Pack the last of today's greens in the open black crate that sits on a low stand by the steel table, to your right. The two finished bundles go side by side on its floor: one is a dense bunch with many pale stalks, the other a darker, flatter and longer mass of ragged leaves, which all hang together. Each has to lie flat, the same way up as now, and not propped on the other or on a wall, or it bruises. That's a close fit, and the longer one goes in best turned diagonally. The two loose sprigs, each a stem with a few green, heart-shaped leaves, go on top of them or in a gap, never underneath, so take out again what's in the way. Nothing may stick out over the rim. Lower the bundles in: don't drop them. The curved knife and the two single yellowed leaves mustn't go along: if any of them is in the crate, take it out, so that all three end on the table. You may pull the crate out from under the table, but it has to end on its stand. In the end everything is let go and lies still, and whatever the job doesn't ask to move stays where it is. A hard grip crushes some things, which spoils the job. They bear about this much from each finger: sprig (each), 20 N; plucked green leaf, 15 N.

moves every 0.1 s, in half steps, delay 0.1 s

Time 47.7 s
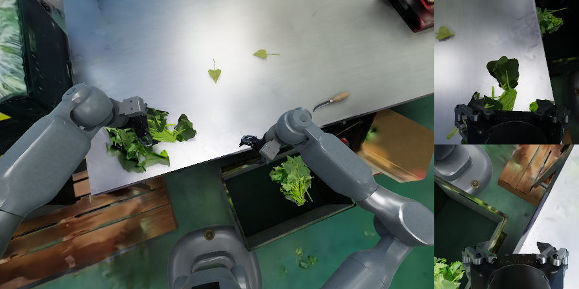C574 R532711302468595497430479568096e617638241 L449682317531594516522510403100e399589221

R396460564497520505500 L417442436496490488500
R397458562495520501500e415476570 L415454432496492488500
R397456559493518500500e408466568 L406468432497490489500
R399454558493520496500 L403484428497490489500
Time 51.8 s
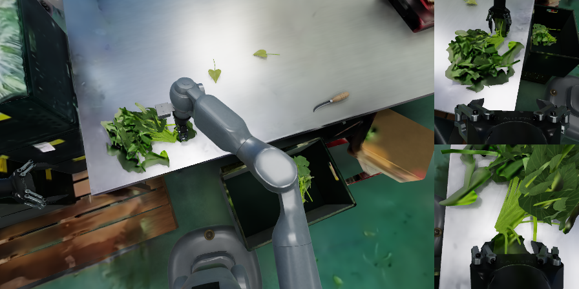C574 R464719327479598494471500596072e542632271 L385671270548584524549496413100e366611164

R493422503499500509490e521456501
R496430500499500509490e519458500
R499460502
R501484503
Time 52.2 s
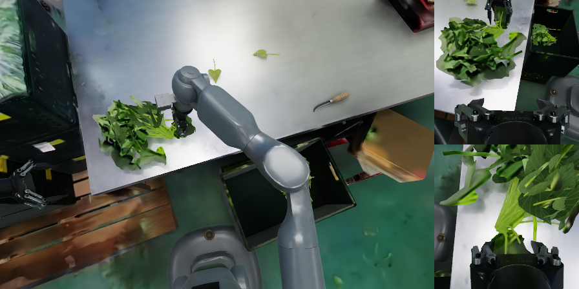C574 R463706327474596493471499596071e545626271 L385671270548584524549496413100e366611164

R498496499
R497496498
R497496498
R497496498
R497496498
R498496499
R498496499
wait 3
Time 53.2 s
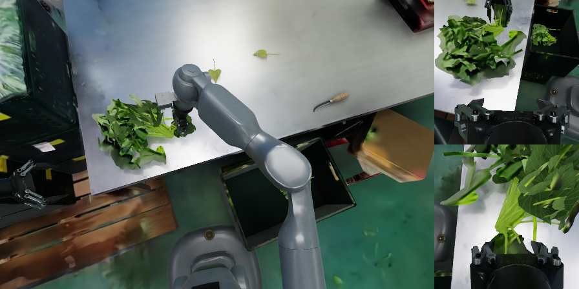C574 R463705327474596493471499596071e547625271 L385671270548584524549496413100e366611164

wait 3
R525498494498500499490
R549496485495498497490
R580494476493498496490
R594494468493498496490
R605494461491496495490
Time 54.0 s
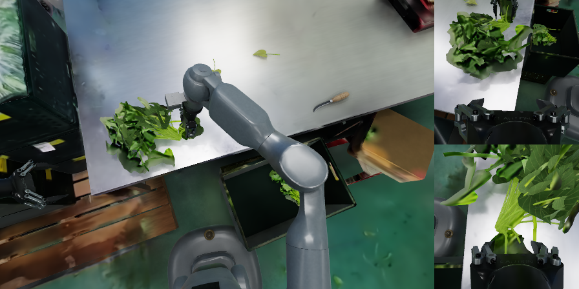C574 R477704323475596488470504595071e559622270 L385671270548584524549496413100e366611164

R607492457491496495490
R607492457492496498490e592466476
R610492457492496498490e590464470
R612494458496496495490
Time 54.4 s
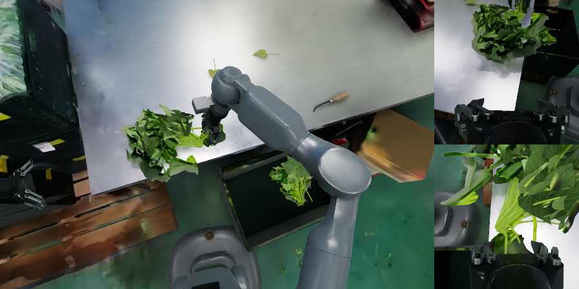C574 R496702316477596482469510594071e575619267 L385671270548584524549496413100e366611164

R610494454493496496490
R611496452492496498490
R610496454494498499490
R610496454494498499490e578478449
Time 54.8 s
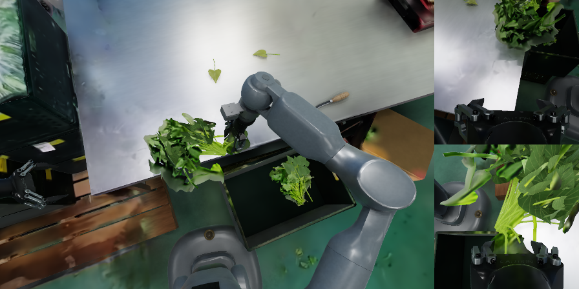C574 R518700307479595478467515593071e593615259 L385671270548584524549496413100e366611164

R606496452494496499490e570476446
R608498453496498500490
R611502452495498501490
R611506452495498501490
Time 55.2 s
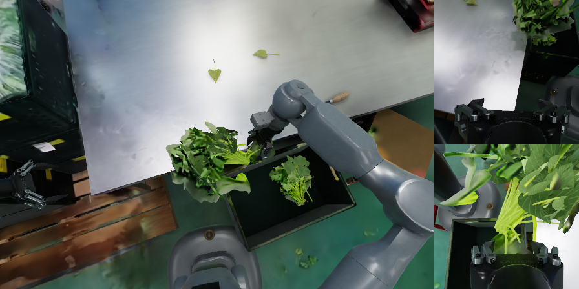C574 R540699298479594474465518592071e607612248 L385671270548584524549496413100e366611164

R608508453495498501490
R606514452495498501490e540470442
R608522453493500500490e535476446
R606536456493502500490
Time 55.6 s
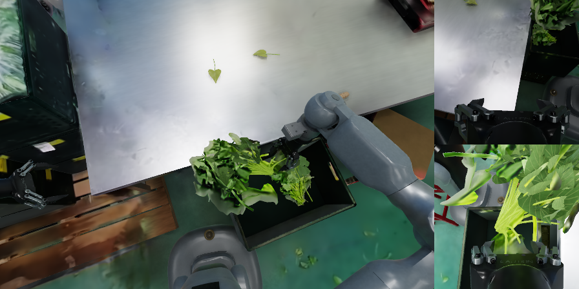C574 R562701288478593470463521591071e618610236 L385671270548584524549496413100e366611164

R603546457494502499490
R596562460495504497490
R591570466496504495490
R582582468494506494490e514516485
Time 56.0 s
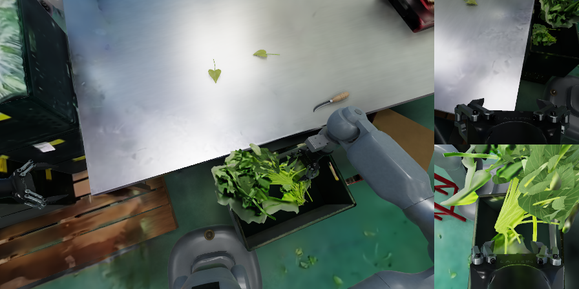C574 R584712280479592467465524590071e625612227 L385671270548584524549496413100e366611164

R578590468494508494490e506512494
R571596468495510492490
R566600468496512491490
R559606463496512491490
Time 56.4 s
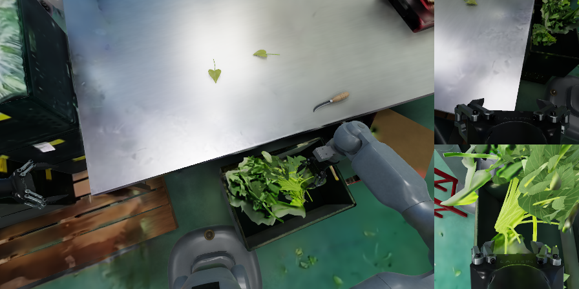C574 R595728276480592467471527592071e627616226 L385671270548584524549496413100e366611164

R553608462496514491490
R547608456495516492490
R541608452497518493490
R532610447499522495490e509546494
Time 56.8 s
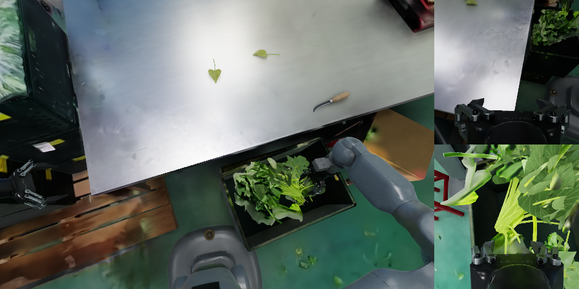C574 R604749269481593468482529594071e627621227 L385671270548584524549496413100e366611164

R525610443499524495490e511550490
R519610441500524493490
R509608442501524494490
R503604445502520492490
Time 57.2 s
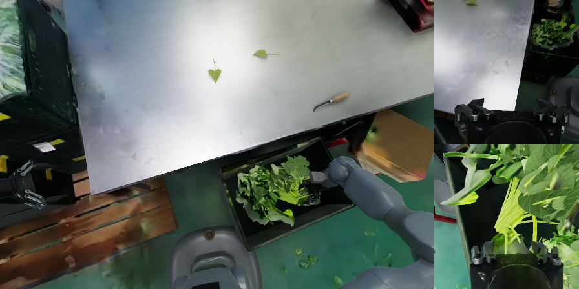C574 R608774259479594474502527596071e627631228 L385671270548584524549496413100e366611164

R502600450502516489490
R494596459503510488490e489552514
R493596465504508489490e487558513
R488598474507506488490
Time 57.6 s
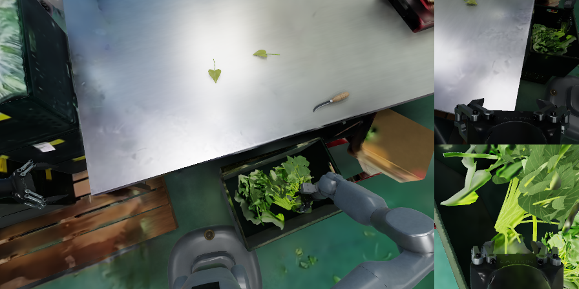C574 R607791253484596479513523596071e625638230 L385671270548584524549496413100e366611164

R488598477508504486490
R486598480513504489490
R489598479517506491490e484570495
R496594476518506494490e489572484
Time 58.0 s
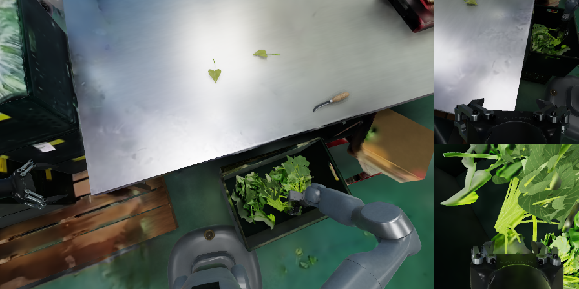C574 R604810251490599490519512597071e620650234 L385671270548584524549496413100e366611164

R496590479517508499490
R498576485512506500490
R504566489505502499490
R506562494
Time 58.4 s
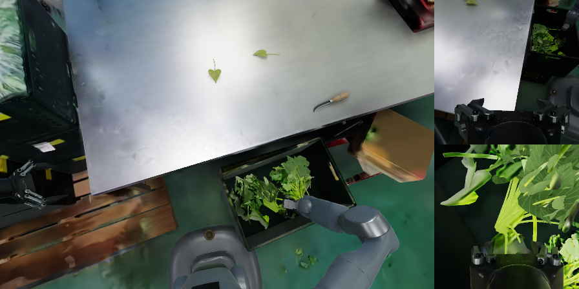C574 R603827249491600501524502597071e617663233 L385671270548584524549496413100e366611164

R507562497
R507560497502498501490e473562483
R505560496e471564478
R507552492
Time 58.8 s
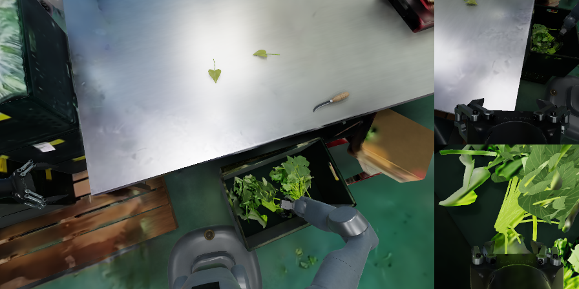C574 R603840250490600502524500597071e610675232 L385671270548584524549496413100e366611164

R505542491
R505524491
R503510490
R502504489
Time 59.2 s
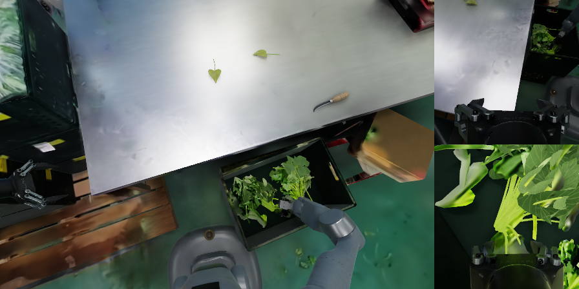C574 R603845250491600503524499597070e606682230 L385671270548584524549496413100e366611164

R502502489
R502502489
R502502489
R502502489
R502502492
R500502496
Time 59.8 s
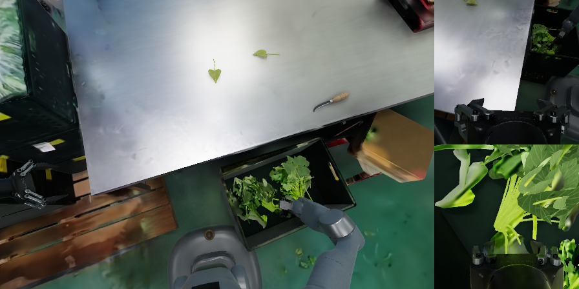C574 R603845249491600502523500597070e606682230 L385671270548584524549496413100e366611164

hold
hold
hold
R500500500500500500532
R500500500500500500532
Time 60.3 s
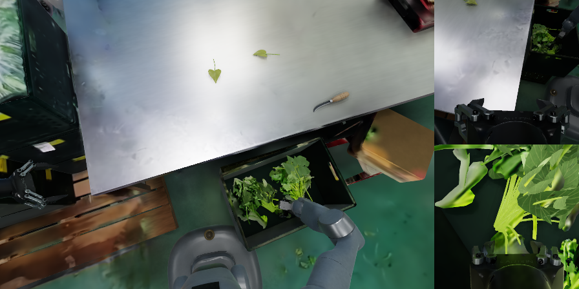C574 R603845249491600502523500597071e606682230 L385671270548584524549496413100e366611164

R500500500500502500528
R499500502500502500511
hold
hold
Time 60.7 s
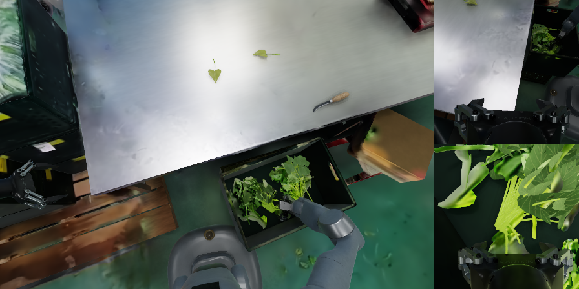C574 R603845248491600502523501597101e607681230 L385671270548584524549496413100e366611164

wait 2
R503474502
R506450501
R509414505
R501394503499498502500
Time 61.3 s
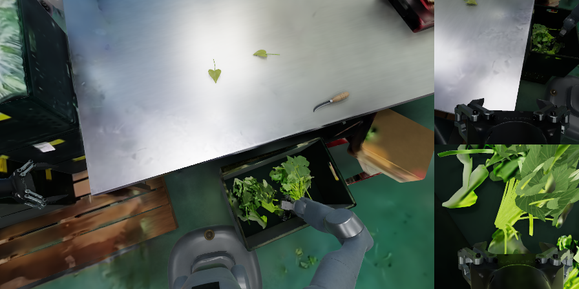C574 R605836248492600501524500597101e613672230 L385671270548584524549496413100e366611164

R488378516493498503500
R477372523486496503500e559406472
R466368540485496505500e546420470
R463370550485498505500
